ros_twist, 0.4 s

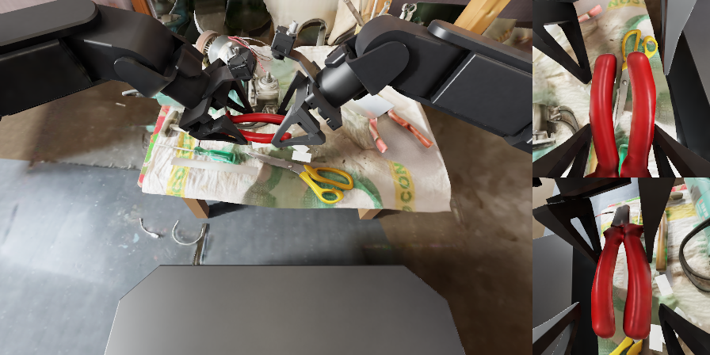R 487 4 136, -6 69 -72, 97 -14 -21, 77. L 496 68 129, 1 -64 -76, -98 15 -13, 57. Base. Camera 219 26 431, 50 1 -87, 0 -100 -1

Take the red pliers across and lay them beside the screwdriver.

right_twist: {linear: {x: -0.003, y: -0.096, z: 0.051}, angular: {x: -0.01, y: 0.03, z: -0.02}}
right_gripper: {position: 0.078}
left_twist: {linear: {x: -0.013, y: 0.029, z: -0.006}, angular: {x: -0.03, y: 0.04, z: -0.01}}
left_gripper: {position: 0.016}
cmd_vel: {linear: {x: 0.000, y: 0.000}, angular: {z: 0.000}}
